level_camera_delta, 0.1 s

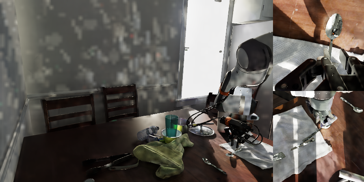R 577 524 940, 1 100 2, -62 -1 78, 26. Camera 586, 0 22 98, 100 -2 0

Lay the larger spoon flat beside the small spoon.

R506494504498510502501
